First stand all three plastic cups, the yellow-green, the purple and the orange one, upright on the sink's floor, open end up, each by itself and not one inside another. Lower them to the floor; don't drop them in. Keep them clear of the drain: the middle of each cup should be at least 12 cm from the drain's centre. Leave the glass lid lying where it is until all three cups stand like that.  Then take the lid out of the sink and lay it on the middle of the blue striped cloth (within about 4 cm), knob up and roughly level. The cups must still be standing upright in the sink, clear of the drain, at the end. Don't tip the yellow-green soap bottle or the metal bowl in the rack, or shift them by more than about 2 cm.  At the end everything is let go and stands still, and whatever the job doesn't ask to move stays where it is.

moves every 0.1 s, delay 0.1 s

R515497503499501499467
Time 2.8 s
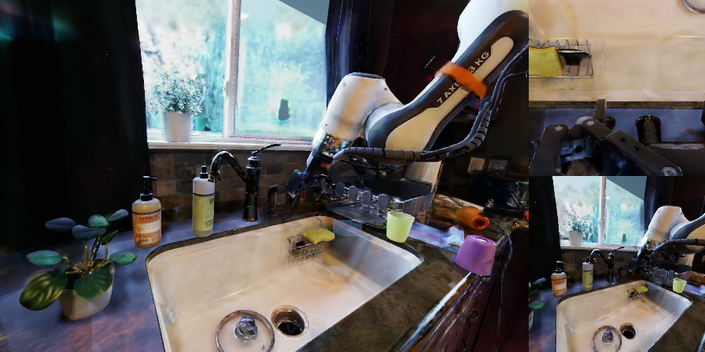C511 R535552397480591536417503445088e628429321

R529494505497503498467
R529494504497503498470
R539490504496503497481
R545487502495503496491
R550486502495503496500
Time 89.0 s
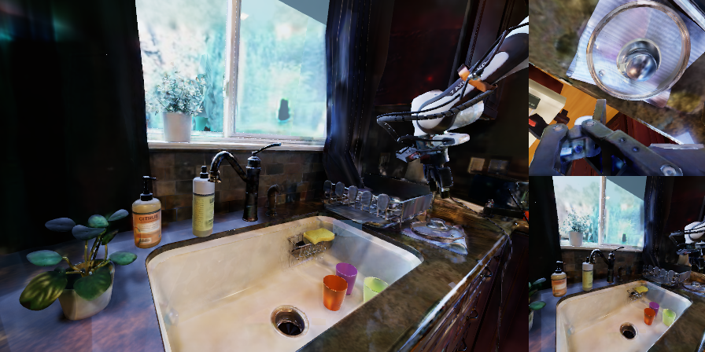C511 R660547427529595491531500595088e651428327

hold
hold
hold
hold
hold
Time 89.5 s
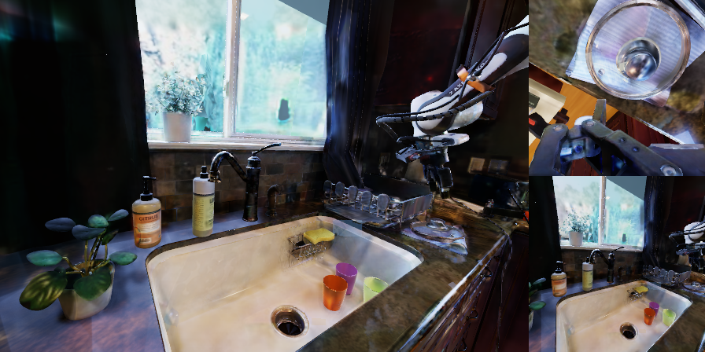C511 R660547427530595491531500595088e650428327

hold
hold
hold
hold
hold
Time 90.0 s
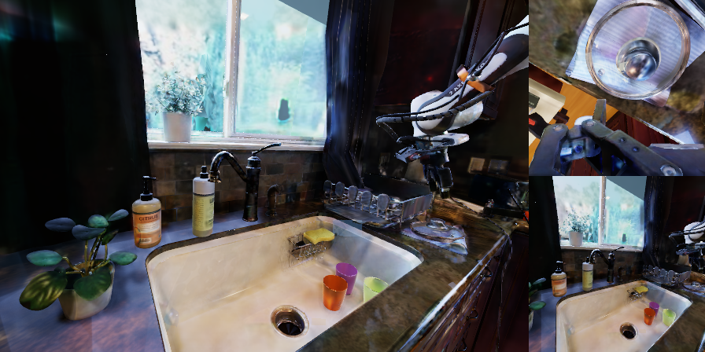C511 R660547428530595491531500595088e650428327

hold
hold
hold
hold
hold
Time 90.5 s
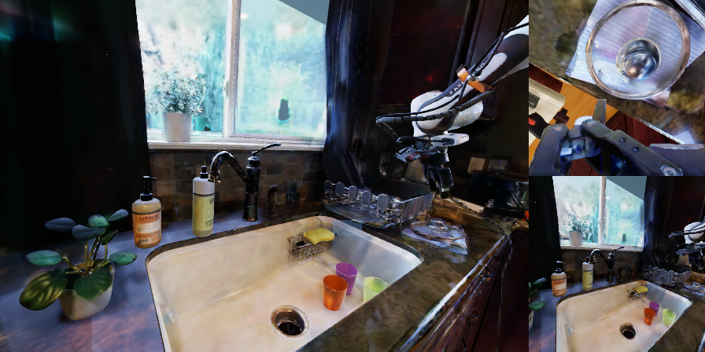C511 R660547428530595491531500595088e650428327

done
